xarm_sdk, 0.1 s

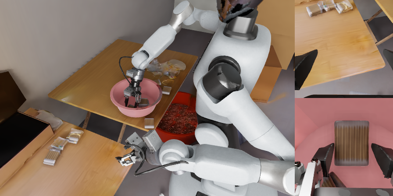R 485 -47 21, 4 41 -91, 99 -10 0, 60. L 293 341 182, 79 -20 -58, -24 -97 0, 98. Camera -51 834 970, 33 -69 -65, -90 -43 0
right.set_servo_cartesian([484.7, -47.1, 20.6, -179.9, -24.3, 84.0])
right.set_gripper_position(516)
left.set_servo_cartesian([293.1, 341.3, 181.6, 179.9, -54.3, -13.9])
left.set_gripper_position(850)

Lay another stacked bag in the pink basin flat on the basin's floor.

right.set_servo_cartesian([481.8, -48.9, 41.8, -179.8, -24.2, 83.7])
right.set_gripper_position(513)
